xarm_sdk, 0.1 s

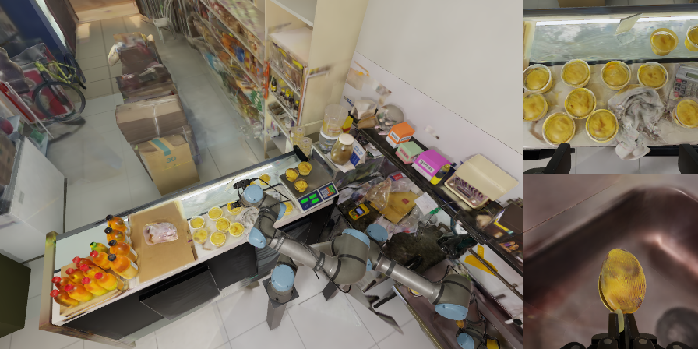R -622 -684 -304, 45 -47 -75, -66 -75 8, 9. L 373 364 425, 48 1 -88, 1 -100 -1, 88. Camera -321 567 1529, 58 -26 -77, -41 -91 0
right.set_servo_cartesian([-621.5, -683.7, -303.8, 174.2, -40.7, -37.3])
right.set_gripper_position(83)
left.set_servo_cartesian([373.1, 363.8, 424.5, -179.5, -28.6, 0.2])
left.set_gripper_position(850)

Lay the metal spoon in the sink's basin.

right.set_servo_cartesian([-629.7, -712.3, -353.9, 177.2, -43.3, -47.3])
right.set_gripper_position(0)
